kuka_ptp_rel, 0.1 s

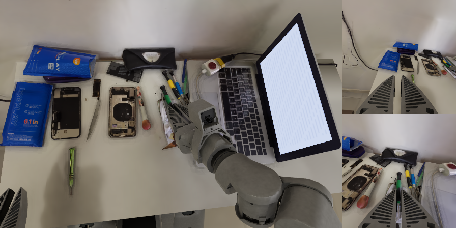R joints -77 -38 -25 -119 61 -54 -33, 584 -111 22, 70 24 -67, 31 -95 -1, 9. L joints 143 4 -10 -154 -21 34 0, 387 240 95, 88 -8 -46, 1 -98 17, 17. Camera 369 -2 609, 32 -16 -93, -10 -99 13

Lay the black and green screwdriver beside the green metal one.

R: PTP_REL {A1 0.09, A2 0.09, A3 0.20, A4 -0.07, A5 0.34, A6 -0.38, A7 -0.16}
R: GRIP(0.0)
L: GRIP(17.8)
